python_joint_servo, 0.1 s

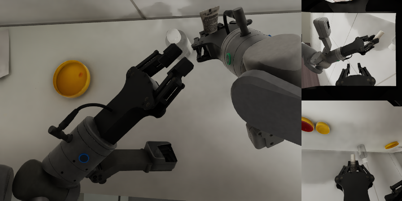R joints 60 62 -86 -122 -80 -26 34, 404 -98 82, 50 40 -77, -48 87 14, 18. L joints -44 42 106 -116 122 46 -27, 330 -71 183, 67 -73 15, 69 53 -49, 29. Camera 160 -194 701, 21 28 -94, 7 -96 -27
right.servo_j([1.050, 1.076, -1.509, -2.126, -1.403, -0.448, 0.591])
right.gripper.move(0.018)
left.servo_j([-0.764, 0.737, 1.853, -2.026, 2.122, 0.796, -0.477])
left.gripper.move(0.029)

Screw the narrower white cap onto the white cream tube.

right.servo_j([1.026, 1.081, -1.564, -2.164, -1.603, -0.419, 0.588])
right.gripper.move(0.000)
left.gripper.move(0.030)
